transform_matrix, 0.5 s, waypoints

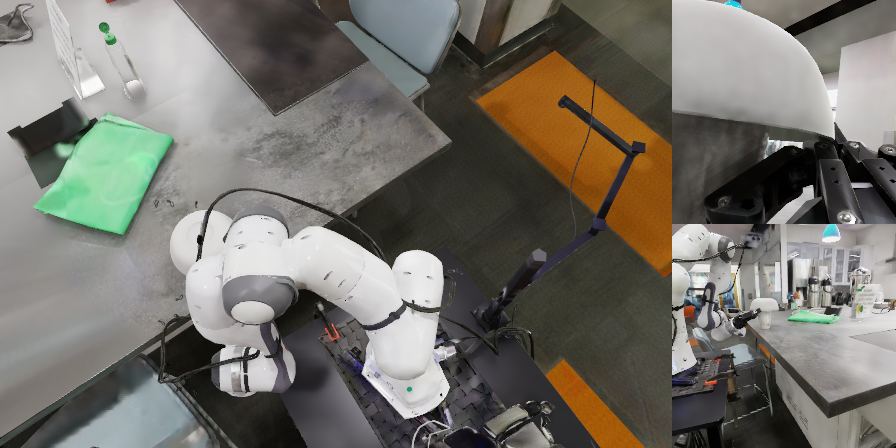R 373 203 119, 75 -45 48, -57 -81 14, 6. Camera -211 289 1305, 39 -23 -89, -52 -85 -1
matrix: -0.319 -0.573 0.755 0.373 0.381 -0.807 -0.452 0.203 0.868 0.143 0.476 0.119; gripper: 0.006

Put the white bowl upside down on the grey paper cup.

matrix: -0.332 -0.584 0.740 0.372 0.362 -0.804 -0.472 0.201 0.871 0.111 0.479 0.095; gripper: 0.000
